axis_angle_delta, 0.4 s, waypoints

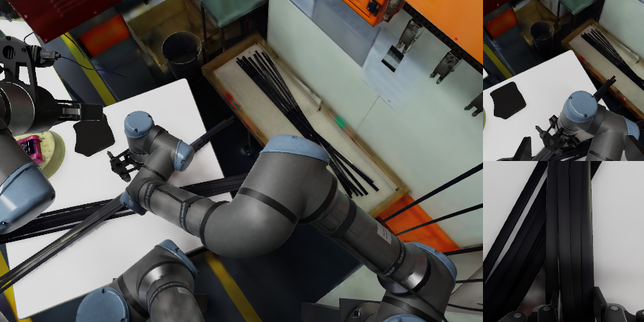R 400 380 539, -18 18 -97, 72 69 -1, 34. L 372 355 1051, 49 -2 -87, -2 -100 1, 88. Camera 75 -6 1607, 36 7 -93, 8 -100 -4

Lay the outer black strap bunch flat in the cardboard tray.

right position: 0.3 -0.2 1.4; rotation: 0.86 -0.44 -0.25 0.2; gripper: 0.0
